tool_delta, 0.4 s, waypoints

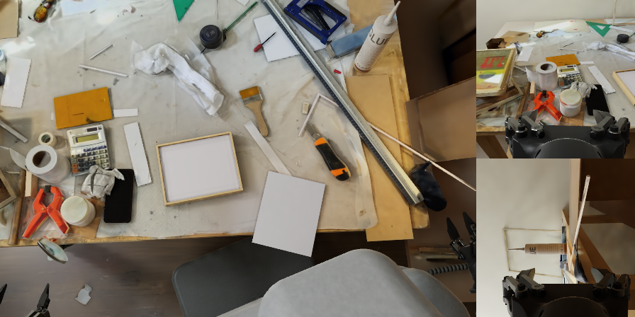R 577 1144 174, -29 0 96, 0 100 0, 89. L -447 955 -2, -1 57 82, 100 0 1, 89. Camera 1193, 0 96 28, 100 0 0

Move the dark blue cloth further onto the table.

R500524510500500500448
